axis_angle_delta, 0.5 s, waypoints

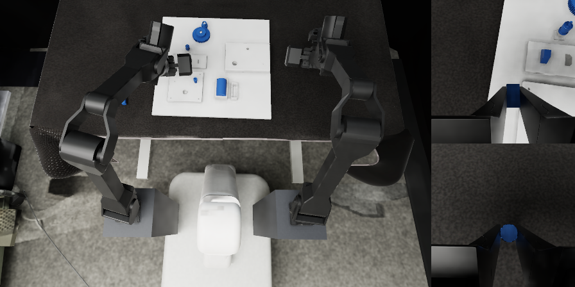R 491 -310 40, 54 -6 -84, -12 -99 0, 13. L 437 171 71, 51 9 -85, 12 -99 -4, 9. Camera -46 -7 838, 29 1 -96, 1 -100 0

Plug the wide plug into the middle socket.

right position: 0.0 0.0 0.0; gripper: 0.8
left position: 6.1 -8.3 -1.2; rotation: 0.30 0.21 -0.93 8.7; gripper: 0.3
